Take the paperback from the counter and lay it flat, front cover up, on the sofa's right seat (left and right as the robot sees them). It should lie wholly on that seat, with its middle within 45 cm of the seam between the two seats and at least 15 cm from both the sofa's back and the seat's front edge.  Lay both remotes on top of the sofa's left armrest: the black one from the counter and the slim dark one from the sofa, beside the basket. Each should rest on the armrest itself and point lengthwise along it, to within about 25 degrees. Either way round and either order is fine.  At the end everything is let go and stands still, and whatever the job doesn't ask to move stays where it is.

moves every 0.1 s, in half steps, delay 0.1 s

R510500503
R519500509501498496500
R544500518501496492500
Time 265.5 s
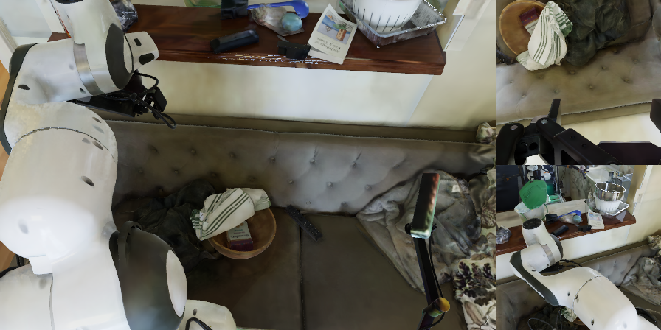C556 R437670399505599515404501527088e458601271

R567500529504494486500
R601500546504490482500
R623500559507488479500
R648498570508484473500
R663498578508482471500
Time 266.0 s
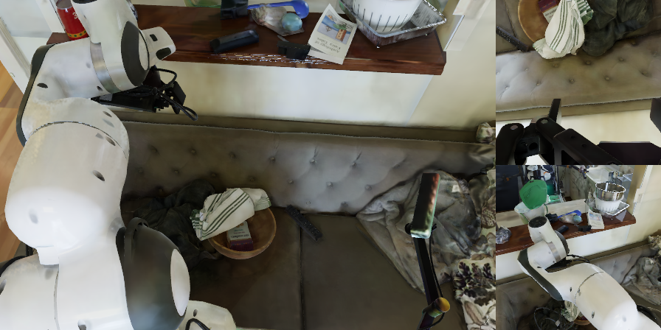C556 R452671404513598517403509524088e459601274

R669496583506482469500
R672496585506482469500
R672496587506480467500
R672496589506480467500
R672496587506480467500
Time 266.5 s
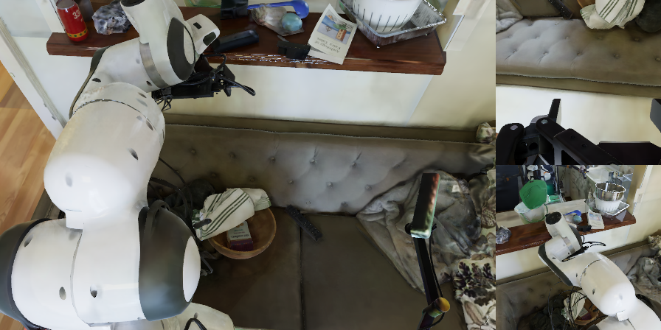C556 R484671417530592524405527515088e461600282

R672494587506480467500
R670494587506480467500
R668494589506478467500
R660498588507476463500
R654502587505474460500
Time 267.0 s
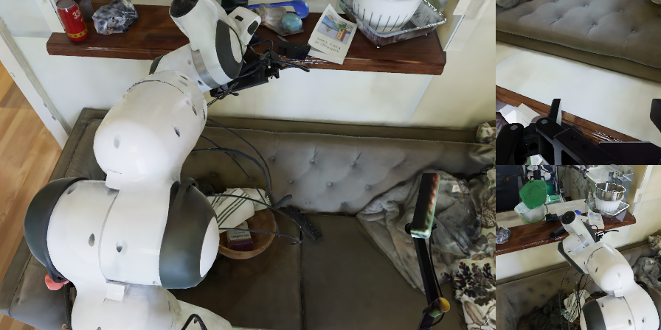C556 R515672431546583532412546507088e466601293

R642510583504470456500
R632512582502466454500
R621518580501462450500
R613520577501458448500
R605522576503458446500
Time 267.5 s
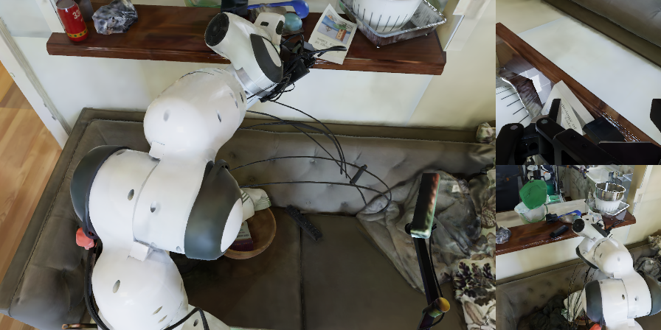C556 R541674444560566545429570492088e474605305

R601524576503458446500
R595524573503460450500
R588522570502462454500
R574516566503466462500
R563512561502470468500
